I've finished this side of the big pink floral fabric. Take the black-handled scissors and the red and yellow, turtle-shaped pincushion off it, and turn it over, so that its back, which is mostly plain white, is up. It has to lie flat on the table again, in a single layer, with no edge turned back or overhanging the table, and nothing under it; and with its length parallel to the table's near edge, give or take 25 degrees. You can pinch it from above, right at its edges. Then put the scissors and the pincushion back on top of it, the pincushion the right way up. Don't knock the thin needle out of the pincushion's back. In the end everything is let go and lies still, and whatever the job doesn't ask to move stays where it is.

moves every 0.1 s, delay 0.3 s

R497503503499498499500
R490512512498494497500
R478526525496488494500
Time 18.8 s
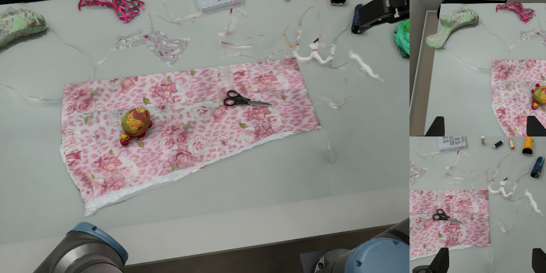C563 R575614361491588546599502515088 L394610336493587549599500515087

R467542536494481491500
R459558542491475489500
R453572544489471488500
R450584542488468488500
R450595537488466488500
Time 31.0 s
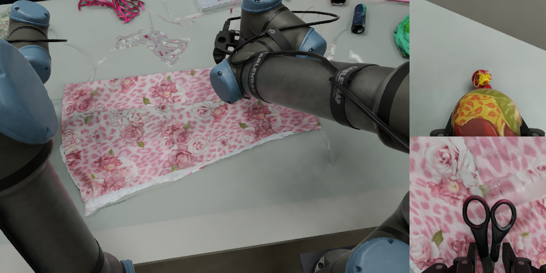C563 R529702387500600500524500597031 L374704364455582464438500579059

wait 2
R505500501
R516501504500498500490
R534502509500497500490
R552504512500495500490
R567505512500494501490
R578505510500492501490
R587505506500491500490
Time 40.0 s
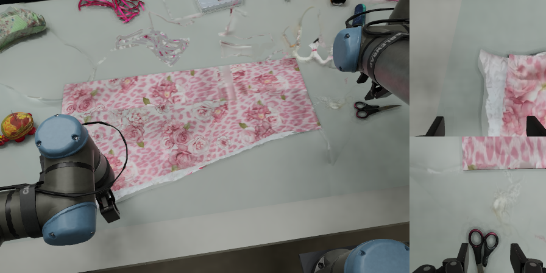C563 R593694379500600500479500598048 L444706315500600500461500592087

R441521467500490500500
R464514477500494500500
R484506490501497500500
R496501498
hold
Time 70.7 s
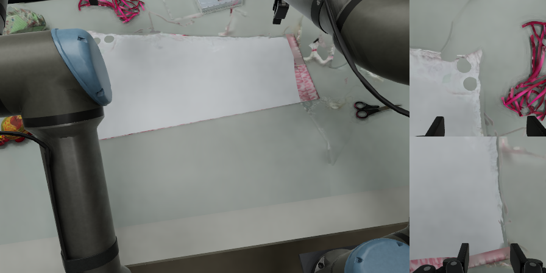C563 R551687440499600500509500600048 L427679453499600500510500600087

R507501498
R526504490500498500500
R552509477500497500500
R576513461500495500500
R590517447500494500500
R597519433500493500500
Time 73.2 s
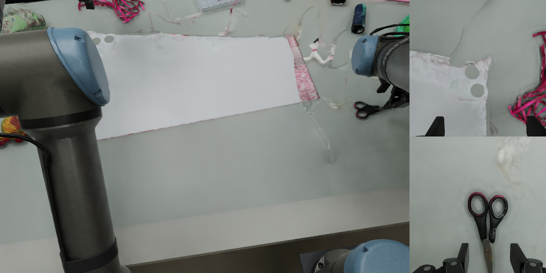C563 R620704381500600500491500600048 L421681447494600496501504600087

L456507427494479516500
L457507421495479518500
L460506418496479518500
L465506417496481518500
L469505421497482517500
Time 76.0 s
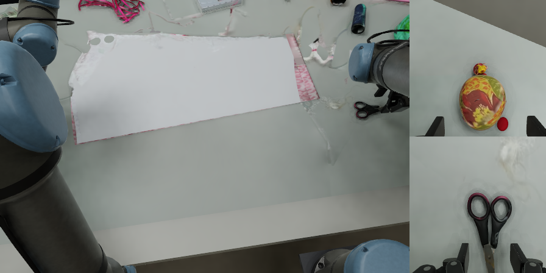C563 R620708381500600500491500600048 L381698370455582464437499578087

R500506499 L493513493
R500506500 L493514493
R500506500 L493513494
R500507500 L493514493
R500506499 L493513493
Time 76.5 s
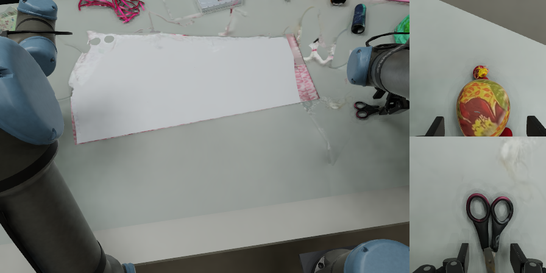C563 R620711381500600500491500600048 L378704368455582464437499577087

R500506499 L493513493
R500506500 L493513493
R500506500 L495510494
R500505500 L497507496
R500504499 L498504497
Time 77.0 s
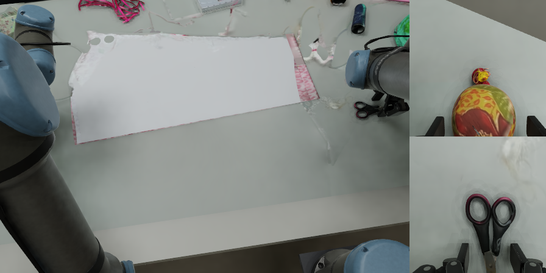C563 R620713381500600500491500600048 L375709365455582464437499577087

R500504500 L498505497
R500503500 L499503497
L500502498
R500500500500500500460 L500501498499500500460
R500500500500500500460 L500501498499500500460
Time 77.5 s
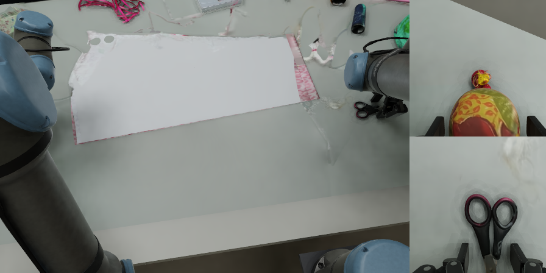C563 R620715381500600500491500600048 L374711364455582464437499577087

R500500500500500500460 L500501498500500500460
R500500500500500500468 L500500500500500500460
R500500500500500500470 L500500500500500500460
R500500500500500500470 L500499500500500499460
R500500500500500500470 L500500501500500500460
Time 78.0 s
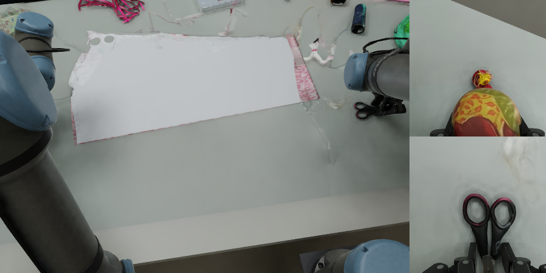C563 R620715381500600500491500600030 L374712364455582464437500577059

hold
R500491500 L500491500
R500483500 L500482500
R500468500 L500467500
R500460501 L500460501
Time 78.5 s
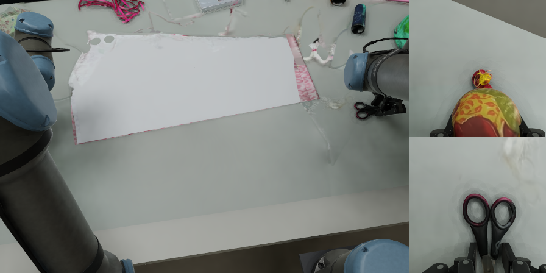C563 R620715381500600500491500600030 L374711364455582463437500577059

R500470501 L499470501
R500487501 L499487501
hold
hold
L511500509
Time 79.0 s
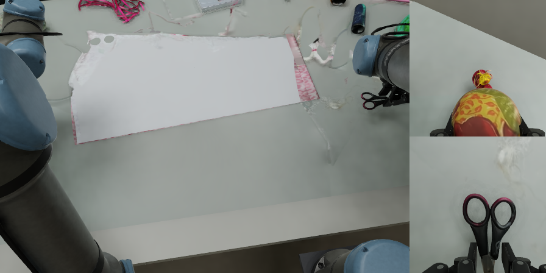C563 R620702381500600500491500600030 L374699364455582463437500577059

L542503530501500499490
L585507553
L622510562
L639511553
L629509535
L591506517
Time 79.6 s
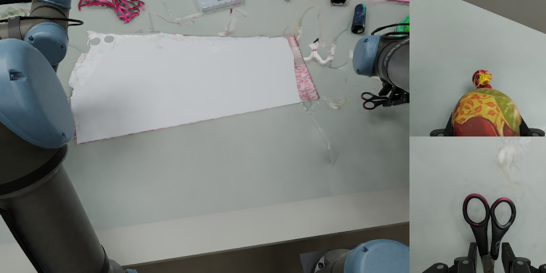C563 R620703381500600500491500600030 L399701380456582464437500577059

L543503506
L511502501
hold
hold
hold
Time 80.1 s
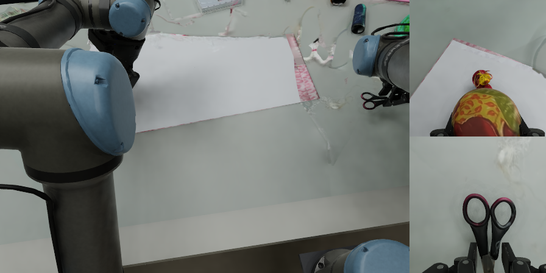C563 R620703381500600500491500600030 L435703389456582464437500578059

R492500508
R468500529
R433501556
R397502572
R370505574
R410504545
R404506536
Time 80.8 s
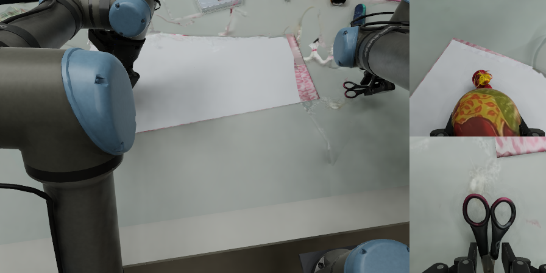C563 R600703397500600500492500600030 L435703389456582464437500577059

R396507528
R372508529
R417506513500501500490
R462503504
R490501501
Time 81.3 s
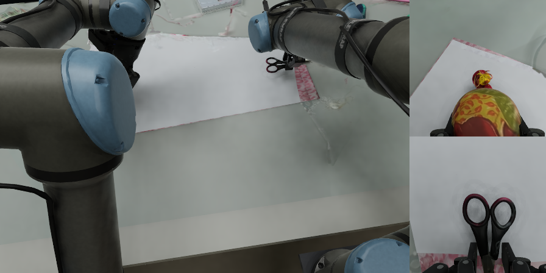C563 R548706415500600500491500600030 L435703389456582464437500577059

hold
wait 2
R499506500 L500505500
R500511500 L500511500
R500515500 L500515500
R500515500 L500516498
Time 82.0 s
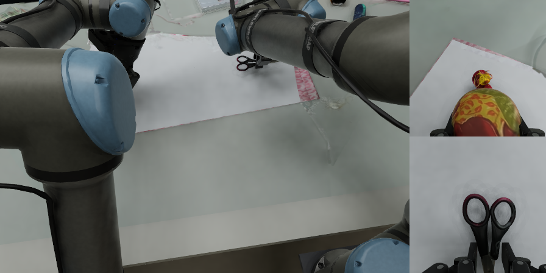C563 R539707416500600500492500600030 L435704390456582464437500577059

R500513500 L500513498
R500511500 L500511498
R500508499 L500508499
R500506499 L500507499
R500503499 L500504499
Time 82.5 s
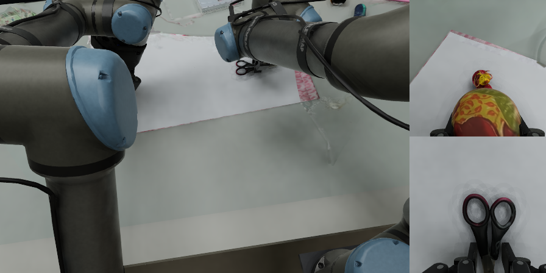C563 R538712416500600500492500600030 L435709390456582464437500577059

L500502498
R500500499500500500518 L500501498499500501529
R500500499500500500518 L500500498499500501529
R500499500500500500518 L500499500500500501528
R500498501500500500513 L500498501501500500522
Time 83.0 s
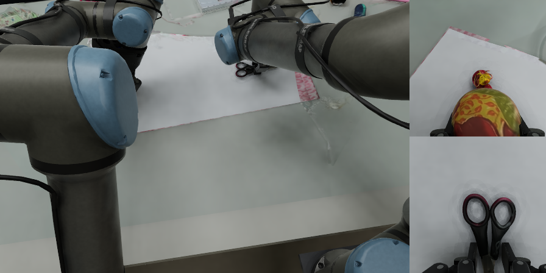C563 R538714416500600500492500600030 L435711389456582464437500577059

R500497501 L500497501500500500509
R500497500 L500497499
R500491500 L504491503
R500485500 L508486507
R500474501 L516474512
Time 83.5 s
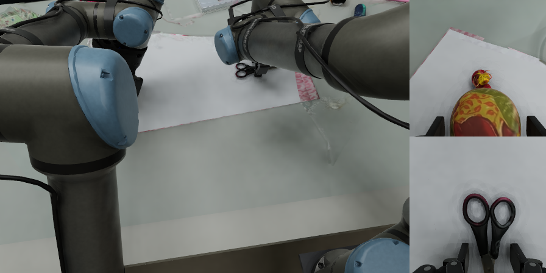C563 R538714416500600500492500600048 L435710389455582463437500577087

R500467501 L520467515
R500459501 L518458514
R500457500 L513453511
R500452501 L507445504
R500450501 L504439502
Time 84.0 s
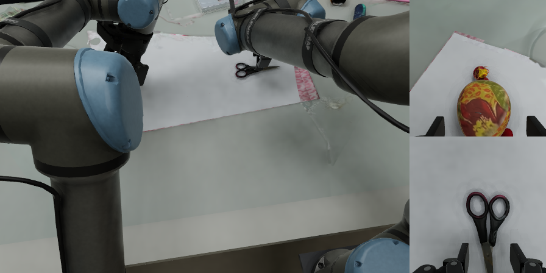C563 R538703416500600500492500600048 L441699395455582463437500577087

R500457501 L501448500
R500466500 L500459501
R500483500 L500478500
R500492501 L500489500
L500498500
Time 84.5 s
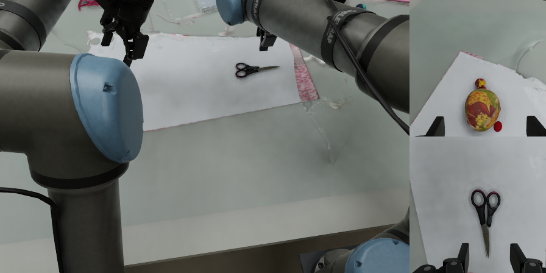C563 R538684416500600500492500600048 L443676396455582463437501577087

hold
hold
hold
hold
hold
